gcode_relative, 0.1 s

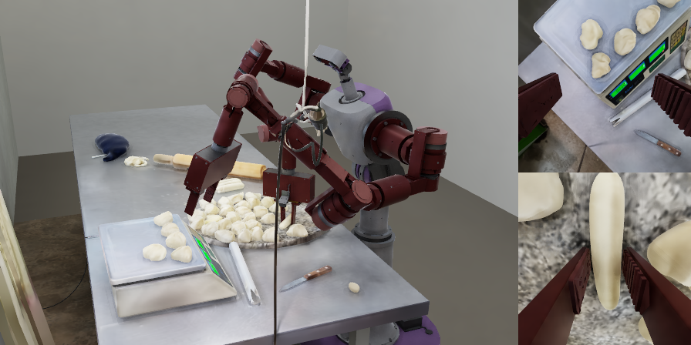R 297 86 35, 0 1 -100, 70 -72 -1, 27. L 664 390 267, 26 -26 -93, -71 -71 0, 80. Camera 978 1677 827, -32 -88 -34, -94 34 0

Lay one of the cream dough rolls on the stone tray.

T1 G91 G1 X0.2 Y-0.6 Z0.3 A0.0 B0.0 C0.0 S30.8
T2 G91 G1 X0.0 Y0.0 Z0.0 A0.0 B0.0 C0.0 S79.9
